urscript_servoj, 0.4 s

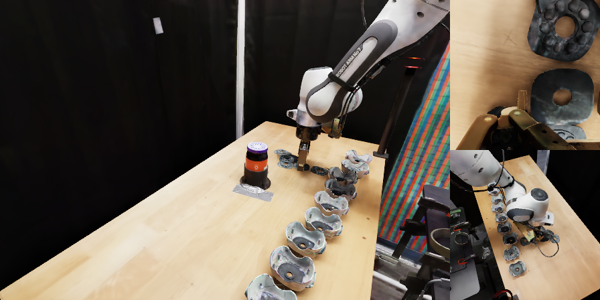R joints -4 33 -4 -119 5 152 -30, 573 -86 13, -1 0 -100, -29 96 0, 68. Camera 338 646 442, 57 -68 -46, -77 -64 0
servoj([-0.0733, 0.5764, -0.0686, -2.0781, 0.0939, 2.6609, -0.5164])
rq_move(57)

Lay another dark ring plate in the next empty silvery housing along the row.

servoj([-0.0800, 0.5789, -0.0638, -2.0881, 0.0999, 2.6807, -0.5312])
rq_move(58)
